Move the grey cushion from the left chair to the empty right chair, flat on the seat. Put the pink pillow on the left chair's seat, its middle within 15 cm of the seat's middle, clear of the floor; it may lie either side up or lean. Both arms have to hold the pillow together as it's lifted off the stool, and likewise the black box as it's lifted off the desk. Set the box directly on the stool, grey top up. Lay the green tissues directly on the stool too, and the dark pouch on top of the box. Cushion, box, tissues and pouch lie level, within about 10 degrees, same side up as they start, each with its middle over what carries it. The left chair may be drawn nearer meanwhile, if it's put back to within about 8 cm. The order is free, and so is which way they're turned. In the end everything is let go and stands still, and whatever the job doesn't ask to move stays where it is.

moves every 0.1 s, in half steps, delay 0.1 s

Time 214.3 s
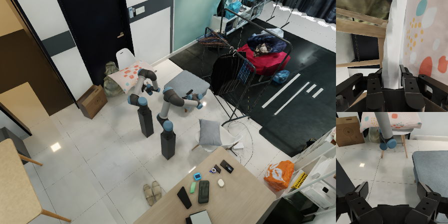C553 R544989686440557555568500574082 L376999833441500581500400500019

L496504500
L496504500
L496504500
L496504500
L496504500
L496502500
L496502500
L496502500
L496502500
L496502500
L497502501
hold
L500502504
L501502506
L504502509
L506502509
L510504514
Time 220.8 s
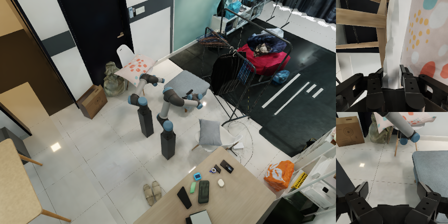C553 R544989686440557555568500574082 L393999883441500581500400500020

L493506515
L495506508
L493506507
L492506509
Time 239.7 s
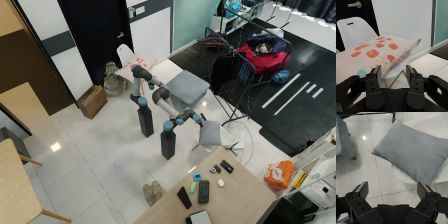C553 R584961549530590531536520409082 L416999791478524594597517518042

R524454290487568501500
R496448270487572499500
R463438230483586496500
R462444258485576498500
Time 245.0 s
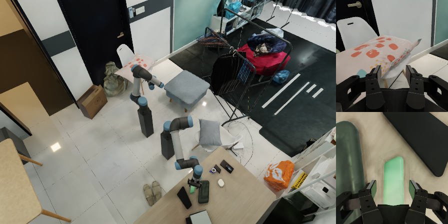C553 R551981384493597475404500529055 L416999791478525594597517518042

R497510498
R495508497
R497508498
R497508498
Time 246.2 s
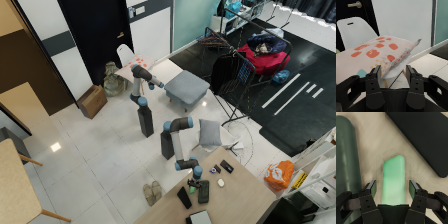C553 R551986384493597475404500529055 L416999791478525594597517518042

R497506498
R497506498
R497506498
R497506498
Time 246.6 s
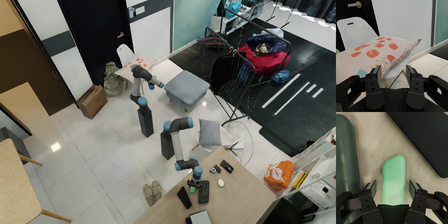C553 R551987384493597475404500529055 L416999791478525594597517518042

R497506498
R497504498
R497502498
hold
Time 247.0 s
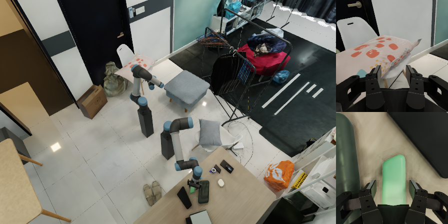C553 R551987383493597475404500529055 L416999791478525594597517518042

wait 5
R500500500500500500460
R500500500500500500460
R500500500500500500460
R500500500500500500460
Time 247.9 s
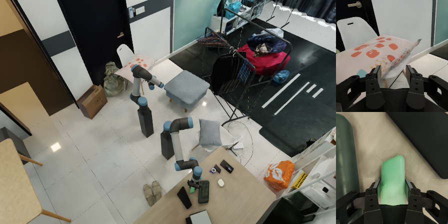C553 R551987383493597475404500529035 L416999791478525594597517518042

R499500502500500500465
R499500502500500500465
R500500500500500500465
hold
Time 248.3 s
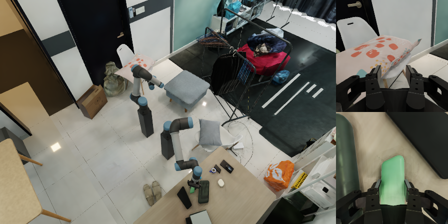C553 R551987383493597475404500529035 L416999791478525594597517518042

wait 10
R502460508
R503374528
R503294554
R504302557
R504386535
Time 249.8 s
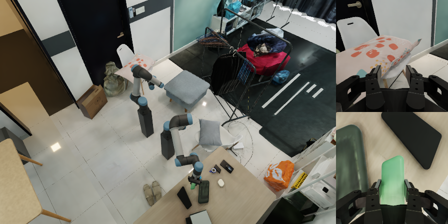C553 R551966389492597476404500529035 L416999791478525594597517518042

R505462510
R504490500
R504490500
R503490499
R503490499
R503492499
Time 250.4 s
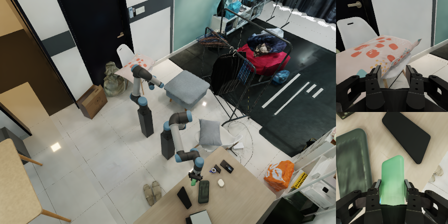C553 R551957392493597476404500529035 L416999791478525594597517518042

R502494501
R502496501
hold
hold
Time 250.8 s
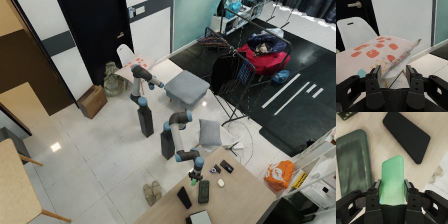C553 R551956392493597475404500529035 L416999791478525594597517518042

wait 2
R514504511502496501490
R557516548506486502490
R613534605512470503490
R661554668520452506490
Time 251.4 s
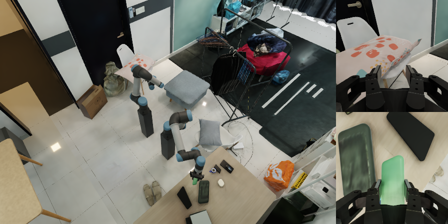C553 R557958397493597477403499524035 L416999791478525594597517518042

R687566728525438509490
R625546662517456506490
R619550694519452507490
R615562744522442509490
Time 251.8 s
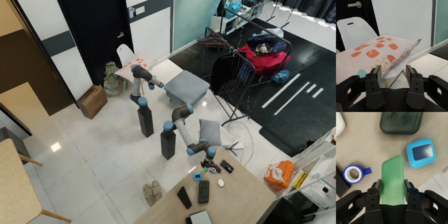C553 R585967429495599487400494493035 L416999791478525594597517518042

R602554721520448510490
R574554731520446510490
R551558760522440514490
R540554732519448512490
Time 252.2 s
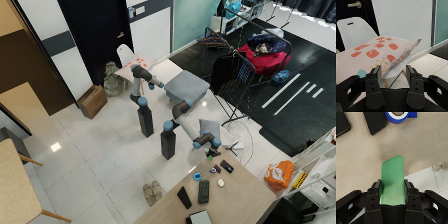C553 R601977470491600497409491460035 L416999791478525594597517518042

R512548721518450513490
R487550726518448513490
R487544700516452512490
R469538668514458511490
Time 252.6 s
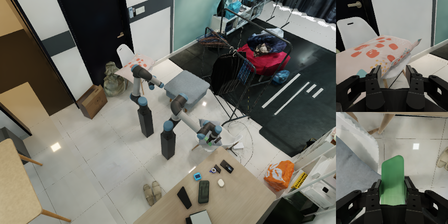C553 R603987520481598504432490427035 L416999791478525594597517518042

R459536651513462513490
R445540673515456514490
R460524605509474508490
R480510547505488503490
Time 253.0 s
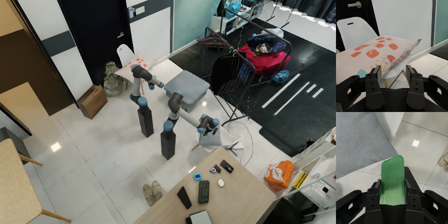C553 R597992542474596506449492415035 L416999791478525594597517518042

R494504513
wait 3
R507504504500498500490
R530508519499492497490
R565514543499482494490
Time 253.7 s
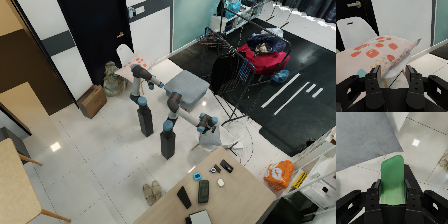C553 R596993546474596506452492413035 L416999791478525594597517518042

R601522576496470491490
R629532610497462486490
R648544651498454485490
R655556696500448481490
